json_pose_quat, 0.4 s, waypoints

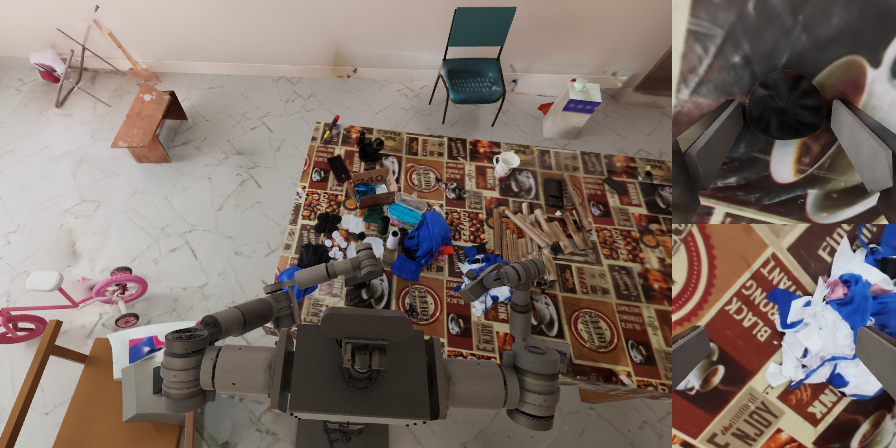R 373 -418 130, 28 0 -96, 62 -76 18, 80. L 403 -32 13, -1 -4 -100, 35 -94 3, 49. Camera -121 45 1331, 52 3 -86, 6 -100 0
{"right": {"position": [0.373, -0.418, 0.130], "rotation": [0.050, 0.930, 0.340, 0.131], "gripper": 0.080}, "left": {"position": [0.403, -0.032, 0.013], "rotation": [0.018, 0.984, 0.177, -0.008], "gripper": 0.049}}

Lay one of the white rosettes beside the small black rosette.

{"right": {"position": [0.373, -0.419, 0.130]}, "left": {"position": [0.402, -0.033, 0.015], "rotation": [0.021, 0.984, 0.176, -0.007], "gripper": 0.055}}
